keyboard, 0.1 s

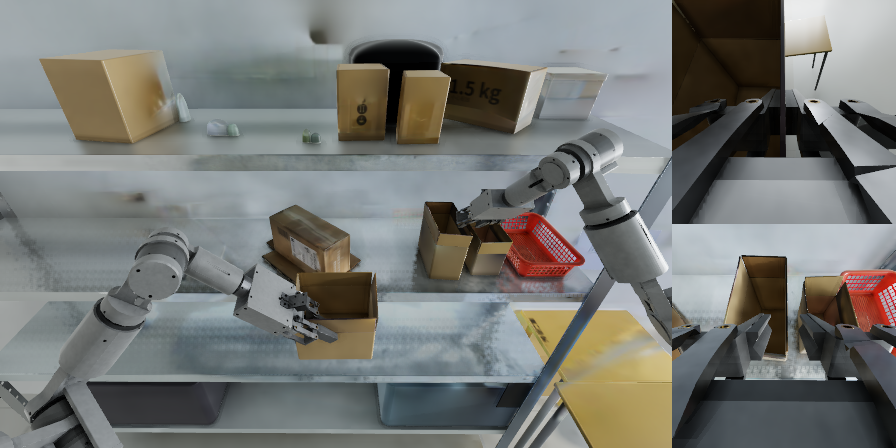R 353 465 703, 0 73 68, 100 0 0, 33. L -15 541 416, 69 71 10, 0 14 -99, 3. Base. Camera 652, 0 55 83, 100 0 0

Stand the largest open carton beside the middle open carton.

L> d24 s20 i1 e3 x2
